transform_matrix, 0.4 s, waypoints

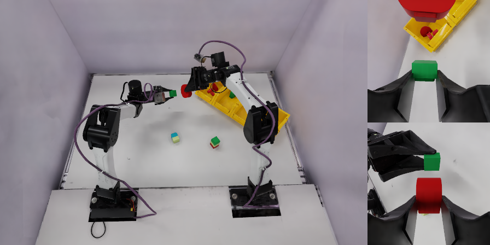R 458 -31 210, 28 81 -52, 57 -58 -59, 31. L 478 57 147, 25 -96 -10, -80 -15 -58, 31. Camera -171 6 947, 51 -1 -86, -2 -100 0
right matrix: 0.774 0.567 0.281 0.458 0.131 -0.578 0.805 -0.031 0.619 -0.587 -0.522 0.210; gripper: 0.031
left matrix: -0.547 -0.798 0.253 0.478 -0.229 -0.148 -0.962 0.057 0.805 -0.584 -0.102 0.147; gripper: 0.031

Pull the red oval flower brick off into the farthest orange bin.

right matrix: 0.785 0.558 0.268 0.460 0.135 -0.577 0.806 -0.026 0.604 -0.597 -0.529 0.200; gripper: 0.000
left matrix: -0.557 -0.796 0.237 0.474 -0.212 -0.139 -0.967 0.052 0.803 -0.589 -0.091 0.150; gripper: 0.000
